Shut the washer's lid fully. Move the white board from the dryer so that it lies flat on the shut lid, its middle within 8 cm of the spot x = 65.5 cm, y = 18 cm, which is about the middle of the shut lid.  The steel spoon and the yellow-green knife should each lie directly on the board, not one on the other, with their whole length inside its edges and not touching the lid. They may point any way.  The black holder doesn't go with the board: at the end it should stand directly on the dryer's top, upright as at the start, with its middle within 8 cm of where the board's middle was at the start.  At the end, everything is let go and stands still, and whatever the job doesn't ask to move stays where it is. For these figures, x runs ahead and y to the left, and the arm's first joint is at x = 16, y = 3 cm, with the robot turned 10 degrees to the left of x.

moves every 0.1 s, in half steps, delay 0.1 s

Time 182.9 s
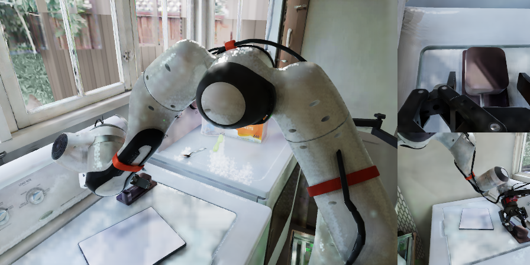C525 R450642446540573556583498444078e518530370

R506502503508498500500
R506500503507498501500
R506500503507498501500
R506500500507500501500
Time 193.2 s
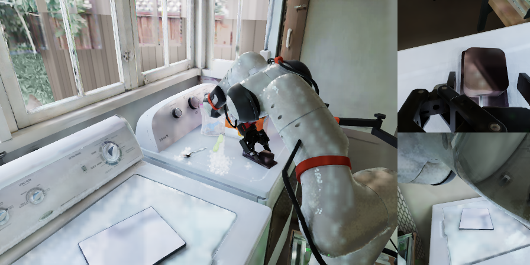C525 R570644490547570447425501434078e545550417

R503496497
R501496499
R501496499
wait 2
R483472517
R465448536
R435424554504508501500
R413414568508516500500
R404442560517530500500
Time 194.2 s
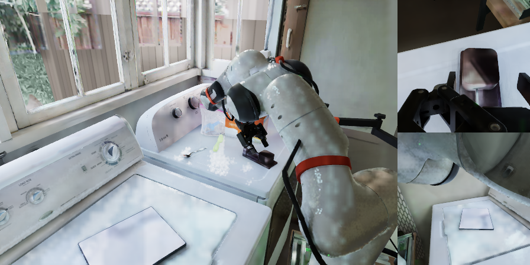C525 R564634494545572448423502436078e545551418

R408478547521538498500
R415508532523544497500
R421520523523546497500
R421518517524546498500
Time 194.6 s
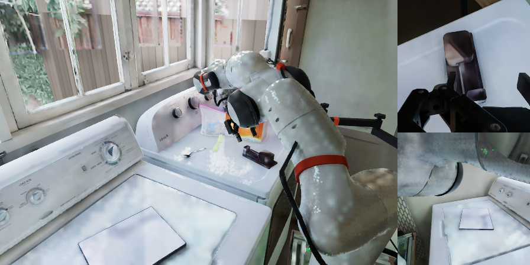C525 R551630499535579449412509454078e546555420

R418514515524546498500
R417512516528546500500
R414508513528548500500
R414504508528548500500
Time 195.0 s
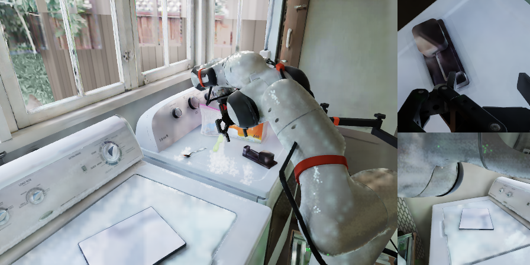C525 R540631502524585454404515478078e545554419

R417502502528548500500
R419502499528548500500
R421504495527548501500
R424504492525548500500
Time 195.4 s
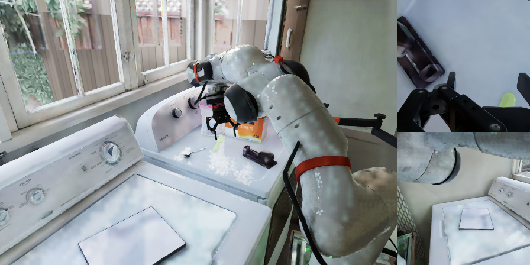C525 R527631505514592463401516503078e543548415

R424504492525548500500
R425506493525548500500
R425506493527548501500
R426506492527548501500
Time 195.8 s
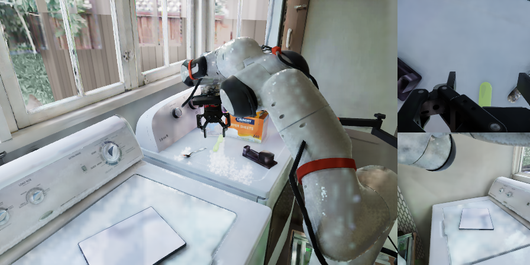C525 R516631506506596474405514529078e539542409

R426504492527548501500
R449504489518534501500
R453504490517532500500
R459504493516530501500
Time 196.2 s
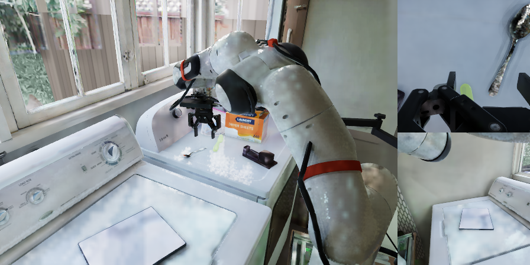C525 R506631506502599485413509549078e536537403

R460506497516530501500
R469506495511520500500
R472504495510518501500
R476504496508516500500
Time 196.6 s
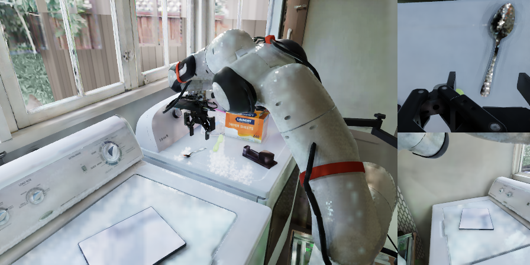C525 R501631506501600492420506560078e534535399

R477504497508514500500
R477504497508512500500
R476504496508512500500
R476504496507512501500
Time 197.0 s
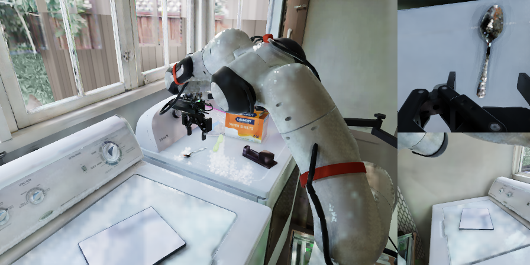C525 R498631507501600497425503566078e533534397

R476502496507512501500
R483502497504508501500
R489502497
R493504496
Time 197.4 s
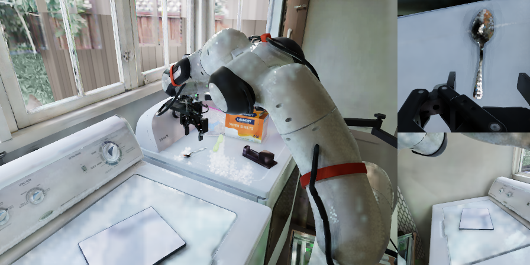C525 R496631507501600499428501570078e532534396

R496504496
R496504496
R496502496
R494502497
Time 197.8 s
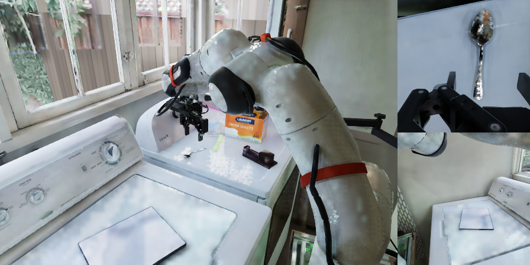C525 R496631506500600499429501570078e532534396

hold
hold
hold
hold
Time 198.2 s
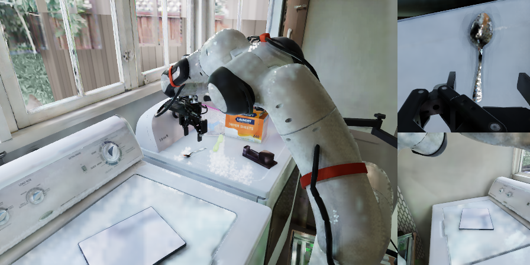C525 R495631506500600499429501570078e531534396

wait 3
R501522501500498500460
R501544501500498500460
R503564503500498500460
R500572503501498499471
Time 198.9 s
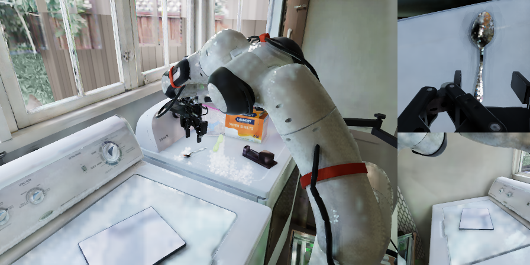C525 R496634506500600499429500571055e531534396

R497570506501496499481
R496554507501496499491
R496544507
R496536507
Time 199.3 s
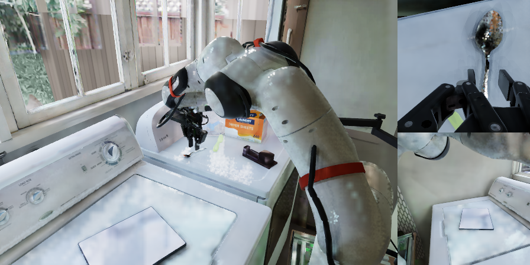C525 R496642505501600500429500571036e529537397

R496532507
R496530507
R496530507
R496530507
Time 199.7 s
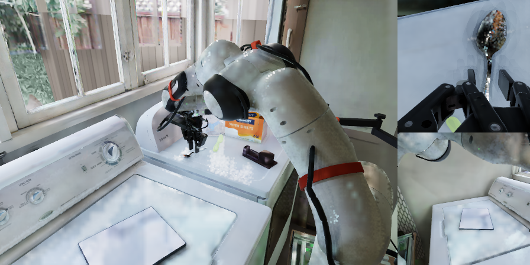C525 R496645505501600500429500571036e528538397

R496530507
R494526509
R496520510
R496516510
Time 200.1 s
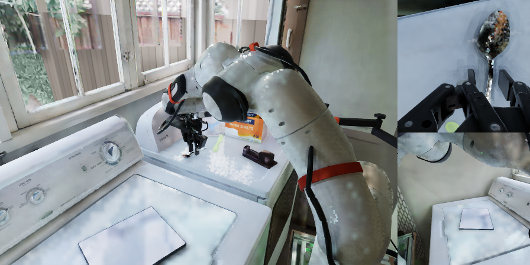C525 R496648505501600500429500571036e528539397

R496512510
R496510510
R496510510
R497510509
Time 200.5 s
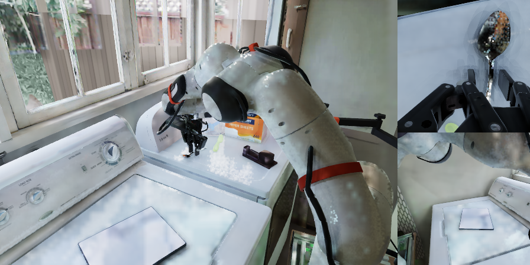C525 R496648505501600500429500570036e528539398

R497508509
R496504507
R496500507
R496498504
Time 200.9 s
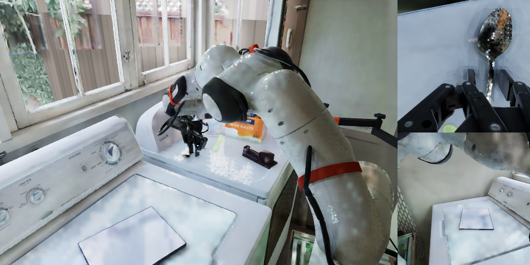C525 R496649506500600500428500569036e528540399

R496498501
hold
hold
R503500497
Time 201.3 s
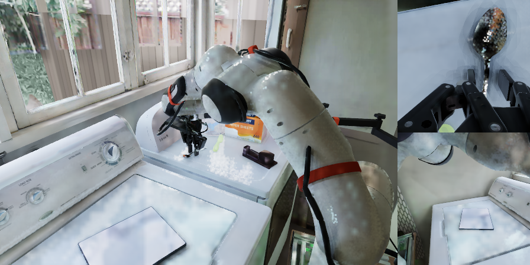C525 R496649507500600500428500569036e528540399

R503500497
R503498497
R501498496
R501498496
R501498496
R501498496
R501498496
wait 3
R501498499500500500464
R500498500500500500464
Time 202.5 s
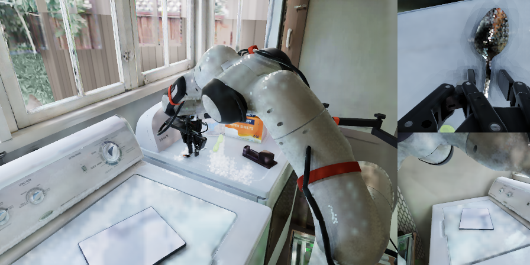C525 R496650506500600500428500569034e528540399

R500498500500500500466
R501498499500500500477
R501500499500500500487
R501500499500500500493
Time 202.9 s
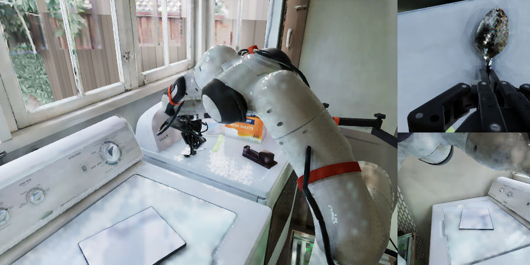C525 R495649506500600500428500569006e528540399

R501500499500500500494
R501500499500500500494
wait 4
R501462499
R501426499
R490394473
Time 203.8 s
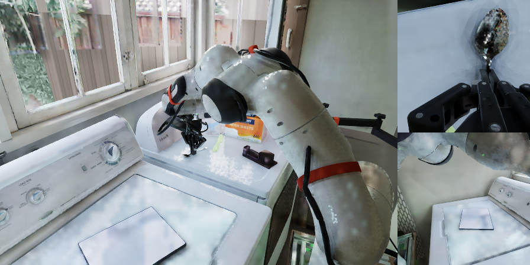C525 R496647506500600500428500569006e529538398

R478374448500502500494
R470402420
R468442401
R471480390500504494494
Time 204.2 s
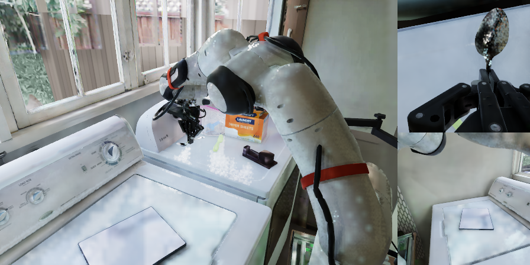C525 R490631500497600500429498570006e531531392

R485502412501502493494
R487508419503504494494
R487506425506504494494
R483502418507504496494
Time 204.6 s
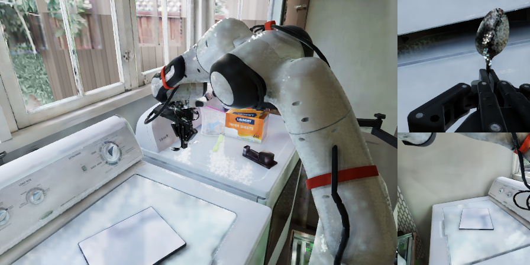C525 R486631486499600496430502571006e532525384

R487498434508502497494
R481496428507502499494
R481496425507502499494
R478498417507502499494
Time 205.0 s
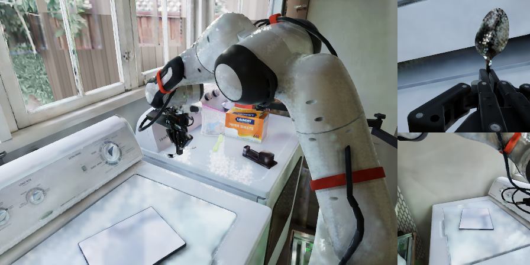C525 R482632475500600496430503572006e534521378

R484498434508502500494
R481498431508502500494
R481498428508502500494
R478498420508504500494
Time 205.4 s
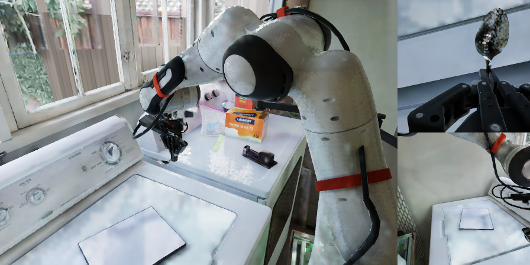C525 R477632464500600496431503573006e536518373

R483496435508502500494
R480496432508502500494
R478496431508502500494
R475496422508502500494
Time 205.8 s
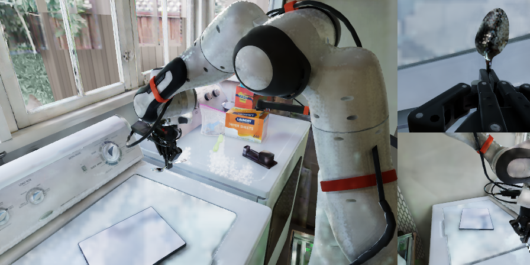C525 R473632453501600497432503574006e539515369

R478496436507502501494
R476496434507502501494
R474496429507502501494
R470498422509502503494
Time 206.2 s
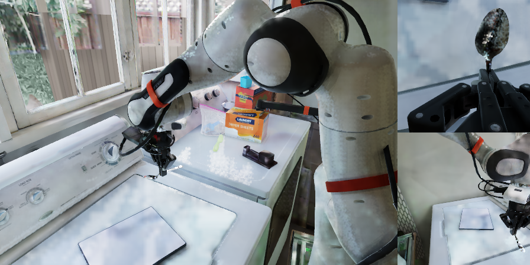C525 R469633442502600496433504574006e542513366

R474498435509502503494
R471498432509502503494
R471498429509502503494
R467498422509502503494
